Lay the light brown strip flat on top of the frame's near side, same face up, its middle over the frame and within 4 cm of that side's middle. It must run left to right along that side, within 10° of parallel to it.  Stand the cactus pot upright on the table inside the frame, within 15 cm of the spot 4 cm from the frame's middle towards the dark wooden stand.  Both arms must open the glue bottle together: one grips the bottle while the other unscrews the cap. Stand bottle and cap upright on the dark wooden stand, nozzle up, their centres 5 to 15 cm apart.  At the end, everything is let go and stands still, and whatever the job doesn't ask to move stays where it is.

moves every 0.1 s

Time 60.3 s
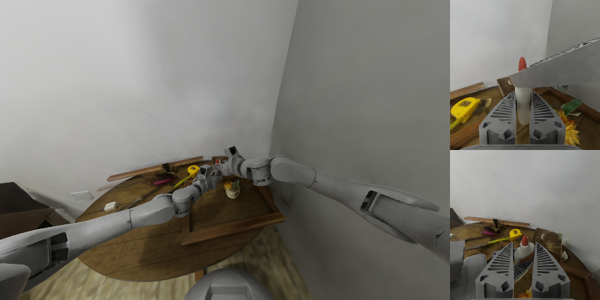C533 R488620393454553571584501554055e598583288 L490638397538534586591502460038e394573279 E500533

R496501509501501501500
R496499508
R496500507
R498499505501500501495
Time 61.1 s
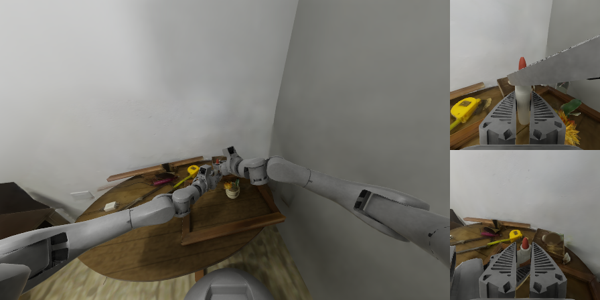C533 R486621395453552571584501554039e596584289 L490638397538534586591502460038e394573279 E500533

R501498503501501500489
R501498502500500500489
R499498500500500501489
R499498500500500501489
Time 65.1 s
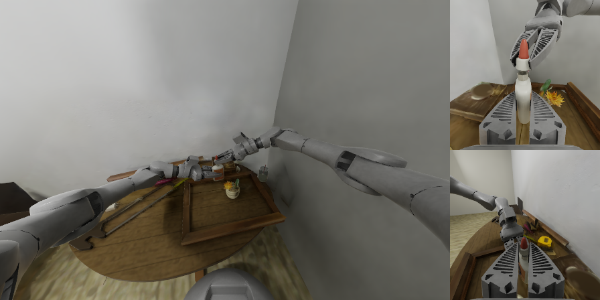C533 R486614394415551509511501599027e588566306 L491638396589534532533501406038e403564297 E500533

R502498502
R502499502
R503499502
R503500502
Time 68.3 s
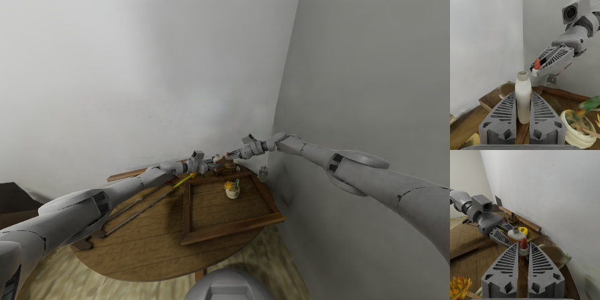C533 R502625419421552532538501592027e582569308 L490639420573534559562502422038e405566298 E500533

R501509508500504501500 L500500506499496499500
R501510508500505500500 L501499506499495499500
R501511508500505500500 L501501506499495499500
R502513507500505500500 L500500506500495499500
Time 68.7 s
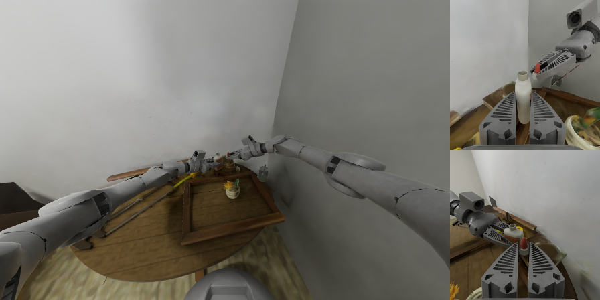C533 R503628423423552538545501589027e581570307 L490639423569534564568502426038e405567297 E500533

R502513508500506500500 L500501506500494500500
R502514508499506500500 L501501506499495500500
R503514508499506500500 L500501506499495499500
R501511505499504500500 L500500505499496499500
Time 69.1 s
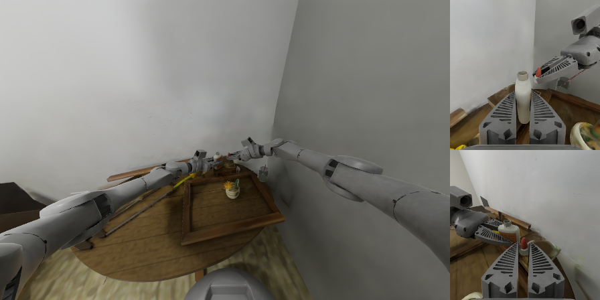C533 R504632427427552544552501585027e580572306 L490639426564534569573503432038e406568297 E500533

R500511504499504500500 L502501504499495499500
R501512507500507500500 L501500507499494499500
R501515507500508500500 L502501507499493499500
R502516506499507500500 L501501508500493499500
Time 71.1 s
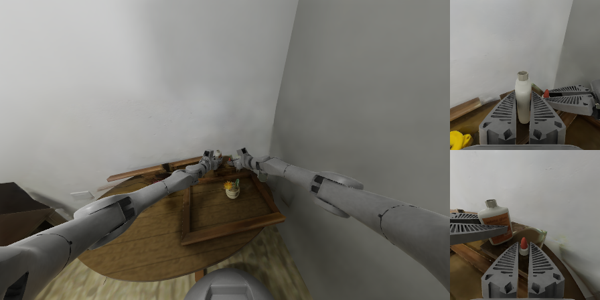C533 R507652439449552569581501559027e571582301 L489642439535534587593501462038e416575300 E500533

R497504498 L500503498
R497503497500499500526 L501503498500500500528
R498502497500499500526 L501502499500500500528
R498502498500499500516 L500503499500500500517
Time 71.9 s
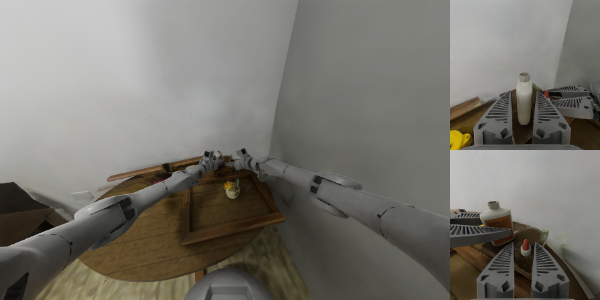C533 R506652439448552568580502560052e571583301 L489643439535533588593501462064e417575299 E500533

R503497497 L498497495
R505493494 L497493491
R509493493 L495491489
R510492493 L494491490
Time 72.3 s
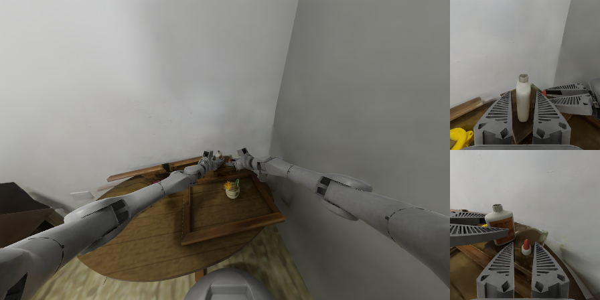C533 R507649436448552568580501560052e577583299 L488640436535533587592502462064e412575297 E500533

R509492493 L494491490
R508492492 L494491489
R508492493 L494492490
R508493493 L494492490
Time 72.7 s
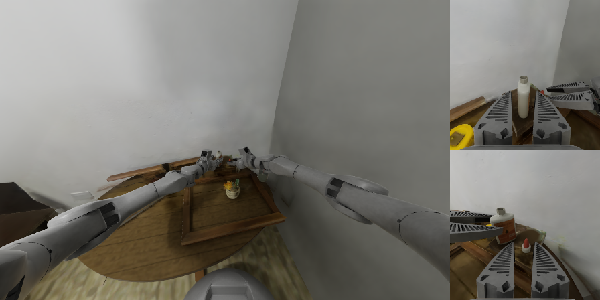C533 R509646434448552568580501560052e583583297 L487637432535533587592502462064e408574294 E500533

R509492493 L494491489
R509492492 L494491489
R509492493 L494491489
R508492493 L494491489
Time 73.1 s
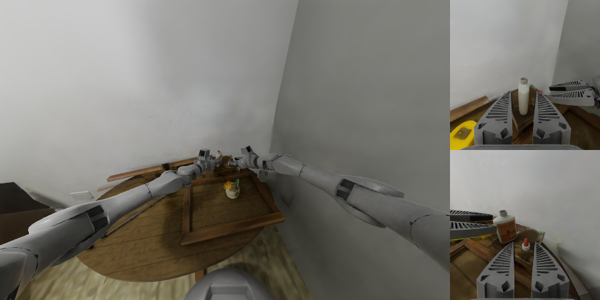C533 R511642431448552568580501560052e589582295 L485633427535533587593502462064e403572291 E500533

R508491493 L494491489
R508492493 L495492490
R506496496 L497495495
R503500498 L498498499
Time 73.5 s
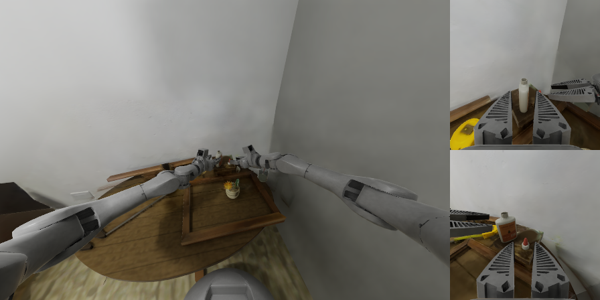C533 R513640428448552568580501560052e593581293 L484631424535533587593502462064e400571289 E500533

hold
hold
hold
hold
hold
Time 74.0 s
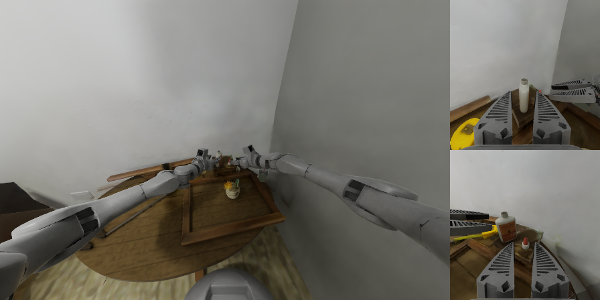C533 R514640428448552568580501560052e593581293 L483630424535534587593501462064e400571289 E500533

hold
hold
hold
hold
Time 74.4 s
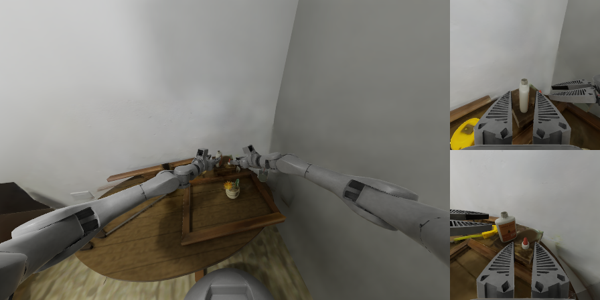C533 R514640428448552568580502560052e593581293 L483630424535534587593501462064e400571289 E500533

hold
hold
hold
hold
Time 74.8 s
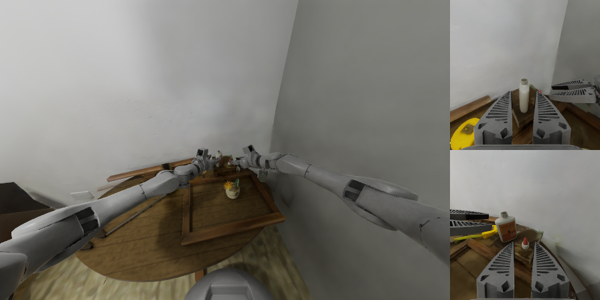C533 R514640428448552568580502560052e593581293 L483630424535534587593501462064e400571289 E500533

hold
hold
hold
hold
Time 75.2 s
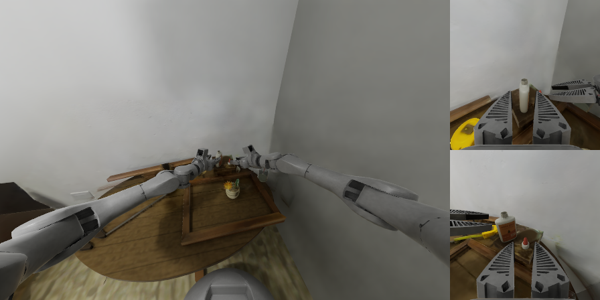C533 R514640428448552568580502560052e593581293 L483630424535534587593501462064e400571289 E500533

done
